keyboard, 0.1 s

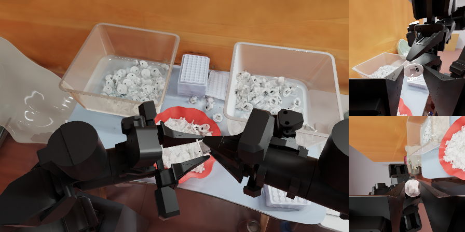R 59 341 136, -84 31 45, 28 95 -12, 24. L 41 348 135, 97 8 24, 24 4 -97, 31. Camera 636, 0 87 49, 100 1 0

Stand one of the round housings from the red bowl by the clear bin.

R> r1 L> x2
